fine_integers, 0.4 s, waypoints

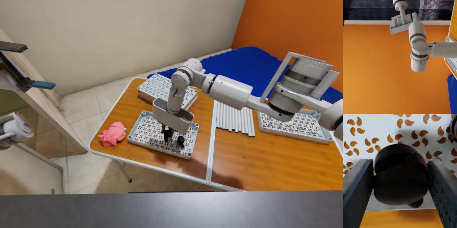R 430 15 79, 5 14 -99, -47 -87 -15, 38. L 376 326 462, -22 -98 -1, 0 1 -100, 94. Base. Camera 61 0 668, 64 -1 -77, -1 -100 0
42963,1534,7864,-28997,7332,-145,3785,37644,32570,46183,-2246,-21170,20901,9373,0,0,0

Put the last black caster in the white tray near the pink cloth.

42932,1468,6326,-28972,7370,-81,0,37630,32594,46178,-2245,-21178,20898,9392,-2,-1,2
